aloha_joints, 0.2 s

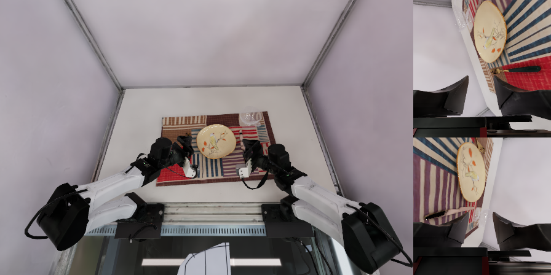R joints 26 53 10 17 -22 -90, 256 -146 121, 58 71 -40, 38 19 90, 59. L joints -37 64 22 10 13 91, 267 103 130, 54 -68 -50, -40 32 -86, 60. Camera -123 2 860, 51 3 -86, 0 -100 -3
[-0.648, 1.115, 0.390, 0.166, 0.219, 1.597, 0.71, 0.453, 0.933, 0.181, 0.297, -0.392, -1.579, 0.70]

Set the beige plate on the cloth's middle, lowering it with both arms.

[-0.652, 1.128, 0.397, 0.151, 0.202, 1.591, 0.72, 0.455, 0.951, 0.206, 0.272, -0.363, -1.571, 0.71]
